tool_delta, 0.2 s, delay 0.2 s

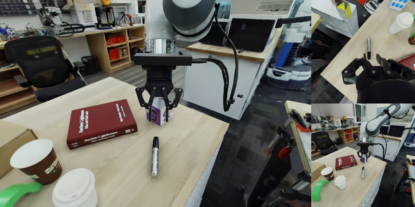R 4 282 339, -3 90 -44, -100 -1 3, 44. Camera 408, -1 56 83, 100 2 0

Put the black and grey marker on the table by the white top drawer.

R507487495502501501501
